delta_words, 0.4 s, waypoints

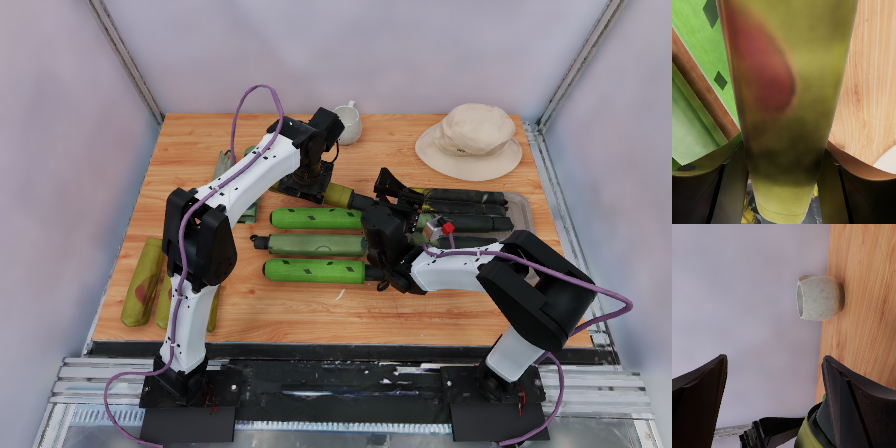R 96 689 501, 29 14 95, -4 99 -13, 70. L -49 740 523, -9 95 30, 28 -27 92, 43. Camera 859, -1 86 51, 100 2 0

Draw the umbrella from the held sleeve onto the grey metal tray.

R left 2 down 2 away 1 cw 1 tipright 1 open 1 L right 1 up 44 away 14 tipaway 6 ccw 3 tipright 2 close 19
